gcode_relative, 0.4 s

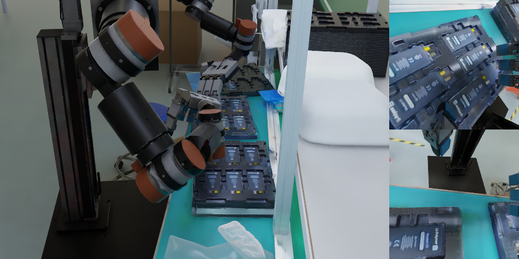R 214 -133 93, -37 -16 -91, -53 -77 35, 137, tips -101 -34 149, -160 -195 131, -132 -216 127, -102 -232 126. L 358 138 52, 17 -9 -98, -5 -100 8, 113, tips -104 44 145, -139 177 140, -110 195 139, -78 204 138. Base. Camera 141 -1597 872, 8 88 -47, 100 -9 0

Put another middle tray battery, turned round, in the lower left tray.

T1 G91 G1 X0.0 Y0.0 Z0.0 A0.0 B0.0 C0.0 S139.1
T2 G91 G1 X0.6 Y1.9 Z-14.0 A0.5 B-0.1 C0.5 S112.3
